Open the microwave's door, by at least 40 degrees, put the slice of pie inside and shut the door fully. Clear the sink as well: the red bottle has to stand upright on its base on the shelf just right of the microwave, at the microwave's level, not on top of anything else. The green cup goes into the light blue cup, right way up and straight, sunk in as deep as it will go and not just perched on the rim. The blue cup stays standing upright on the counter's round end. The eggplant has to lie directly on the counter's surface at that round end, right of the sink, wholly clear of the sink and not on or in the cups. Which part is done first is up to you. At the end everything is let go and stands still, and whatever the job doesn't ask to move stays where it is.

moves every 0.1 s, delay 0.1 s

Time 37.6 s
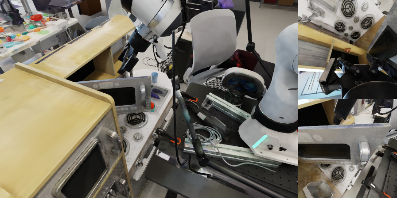C544 R471601402441581497509503400086e581478356

R523484493499497491500
R524484493498498491500
R527483490496499489500
R530483486494500488500
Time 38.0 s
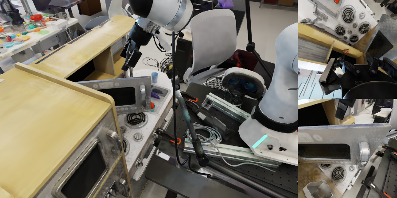C544 R476596400450586497514504401086e590476356

R534482479490504485500
R536481471488508484500
R533485461485517484500
R530489454483523484500
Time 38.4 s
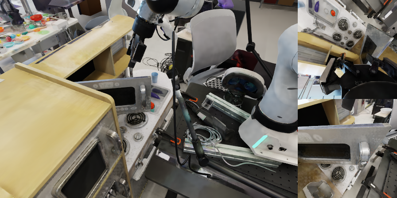C544 R484591395463592491511495401086e600475356

R528495448481529484500
R526500446480532485500
R519514453482529487500
R514527460485526488500
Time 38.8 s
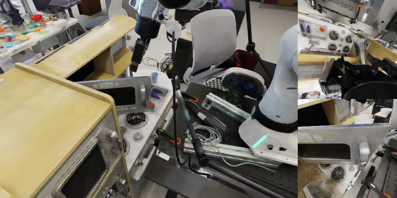C544 R490588380473595484482478404086e607474353

R504541478489518492500
R495551493493511495500
R486543524499507499500
R482533548504505501500
